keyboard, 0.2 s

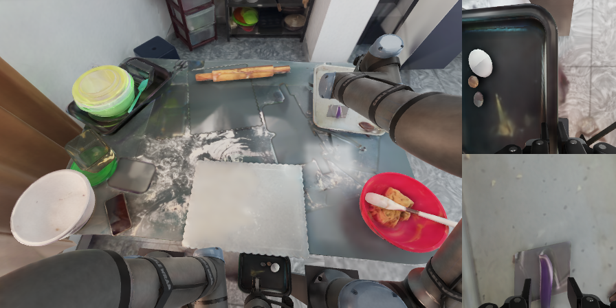R 467 685 617, 12 97 23, 92 -2 -40, 39. L 41 818 -92, 2 98 17, -9 17 -98, 12. Camera 773, -4 88 47, 100 5 0

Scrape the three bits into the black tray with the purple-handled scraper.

R> r2 w1 x1 L> s4 x12
